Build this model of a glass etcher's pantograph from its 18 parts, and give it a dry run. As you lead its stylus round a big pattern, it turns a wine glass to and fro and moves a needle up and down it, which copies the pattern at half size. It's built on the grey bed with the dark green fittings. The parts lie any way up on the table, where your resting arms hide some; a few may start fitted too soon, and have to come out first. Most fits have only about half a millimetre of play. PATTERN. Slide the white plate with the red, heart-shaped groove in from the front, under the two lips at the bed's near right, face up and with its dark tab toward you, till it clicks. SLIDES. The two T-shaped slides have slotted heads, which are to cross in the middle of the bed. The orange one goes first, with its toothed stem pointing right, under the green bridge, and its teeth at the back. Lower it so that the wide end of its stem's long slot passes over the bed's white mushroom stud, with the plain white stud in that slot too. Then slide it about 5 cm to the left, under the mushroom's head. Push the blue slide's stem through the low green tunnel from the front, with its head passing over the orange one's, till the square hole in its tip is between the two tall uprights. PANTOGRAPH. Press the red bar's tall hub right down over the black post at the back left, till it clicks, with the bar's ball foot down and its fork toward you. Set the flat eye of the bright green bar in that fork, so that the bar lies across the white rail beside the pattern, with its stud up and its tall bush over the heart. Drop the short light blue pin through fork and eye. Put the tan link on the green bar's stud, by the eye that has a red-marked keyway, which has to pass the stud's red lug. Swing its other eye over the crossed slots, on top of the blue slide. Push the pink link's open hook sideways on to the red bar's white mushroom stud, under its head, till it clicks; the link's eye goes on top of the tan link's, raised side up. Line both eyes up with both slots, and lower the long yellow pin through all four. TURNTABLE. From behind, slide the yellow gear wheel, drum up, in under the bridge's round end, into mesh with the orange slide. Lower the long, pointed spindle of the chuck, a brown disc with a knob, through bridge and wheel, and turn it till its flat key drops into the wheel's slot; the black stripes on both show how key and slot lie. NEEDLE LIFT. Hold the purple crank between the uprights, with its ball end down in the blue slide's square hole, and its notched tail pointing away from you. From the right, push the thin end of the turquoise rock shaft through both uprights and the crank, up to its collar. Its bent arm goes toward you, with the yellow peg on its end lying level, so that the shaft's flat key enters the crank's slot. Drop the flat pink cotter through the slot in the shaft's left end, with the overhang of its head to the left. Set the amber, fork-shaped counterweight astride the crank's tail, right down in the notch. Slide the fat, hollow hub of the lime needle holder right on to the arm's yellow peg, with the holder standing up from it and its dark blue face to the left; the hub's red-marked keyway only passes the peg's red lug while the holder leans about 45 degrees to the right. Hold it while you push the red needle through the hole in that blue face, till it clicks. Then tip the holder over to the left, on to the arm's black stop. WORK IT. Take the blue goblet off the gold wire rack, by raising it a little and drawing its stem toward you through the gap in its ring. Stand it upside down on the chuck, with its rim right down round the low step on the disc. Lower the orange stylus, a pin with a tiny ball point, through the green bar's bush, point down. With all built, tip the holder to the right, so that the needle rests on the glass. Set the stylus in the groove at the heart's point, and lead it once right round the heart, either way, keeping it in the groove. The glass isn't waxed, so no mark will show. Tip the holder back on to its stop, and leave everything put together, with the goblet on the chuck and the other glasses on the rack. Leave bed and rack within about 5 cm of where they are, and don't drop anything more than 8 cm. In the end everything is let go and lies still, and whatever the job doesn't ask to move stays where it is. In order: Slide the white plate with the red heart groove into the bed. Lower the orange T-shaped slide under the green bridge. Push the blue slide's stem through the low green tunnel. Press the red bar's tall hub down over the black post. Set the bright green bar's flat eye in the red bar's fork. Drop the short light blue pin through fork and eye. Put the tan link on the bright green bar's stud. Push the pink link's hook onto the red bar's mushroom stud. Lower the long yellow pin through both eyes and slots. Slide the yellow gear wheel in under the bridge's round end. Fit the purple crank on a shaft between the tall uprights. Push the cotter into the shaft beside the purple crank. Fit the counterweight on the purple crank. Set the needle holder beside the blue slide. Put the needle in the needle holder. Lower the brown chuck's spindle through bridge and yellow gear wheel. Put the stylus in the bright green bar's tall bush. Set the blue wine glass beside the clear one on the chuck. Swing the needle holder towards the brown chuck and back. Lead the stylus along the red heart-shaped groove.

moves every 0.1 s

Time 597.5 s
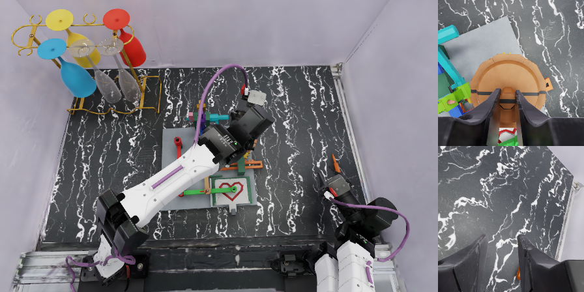C568 R584682302465520592576448540034 L520666326526572564595495468016

R528519496493512519500 L497493509504484500490
R528519497493512520500 L497497508504487501490
R528516498495512519500 L497501507504490501490
R528511500497512518500 L497503507504492502490
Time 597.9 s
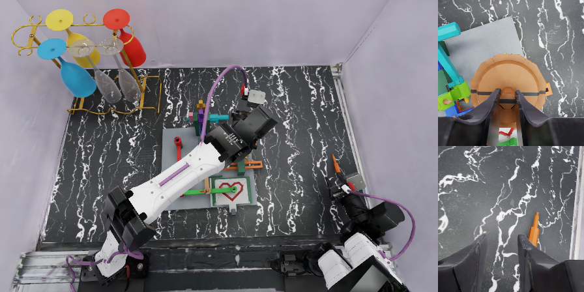C568 R594691300477525594591471530034 L521668327521573565596496474016

R529505502499512515500 L497502506504493502490
R522497505501508510500 L497499506504493501490
R522494506502507507500 L497496506505493501490
R522493507502506505500 L497493506505494500490
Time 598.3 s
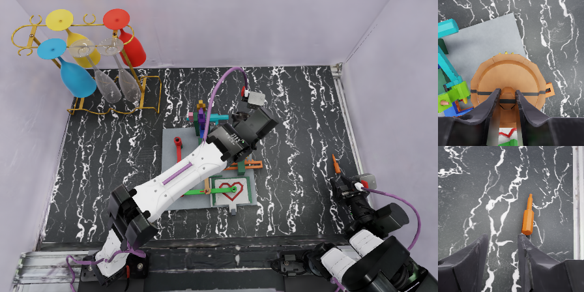C568 R600694300484526595597485520034 L521670327519574564597497475016

R522496506501507506500 L497492506506494500490
R516496505501505504500 L498492506506494500490
R514495505502504503500 L497492506506494500490
R513495505502503502500 L498492506505494500490
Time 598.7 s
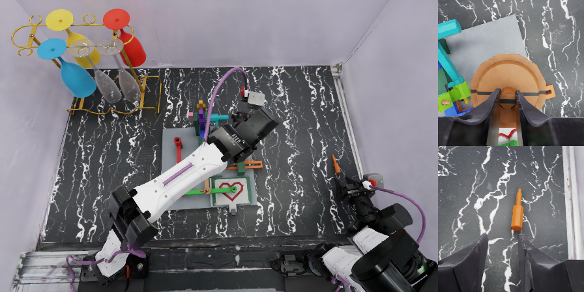C568 R604695300489526596599491514034 L520670328518573566597498476016

R514497505501503502500 L498493505504496500490
R514496505501503502500 L499493505503497499490
R514496505501503502500 L500495504
R514497504501503502500 L501496503
